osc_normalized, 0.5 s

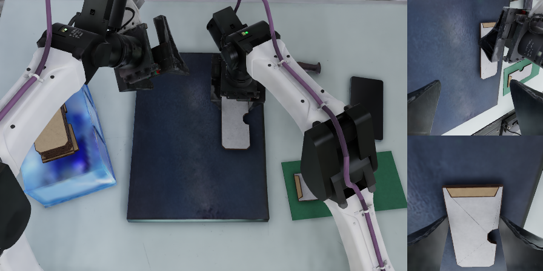R 433 -60 42, 22 1 -98, -1 -100 -1, 62. L 421 85 176, 41 -50 -76, 3 -82 56, 84. Camera -4 2 880, 39 1 -92, 2 -100 0

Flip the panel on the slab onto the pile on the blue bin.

[-0.064, 0.062, 0.342, 0.548, 0.006, -0.012, -0.18, -0.012, -0.005, 0.009, -0.038, -0.002, -0.002, -0.98]
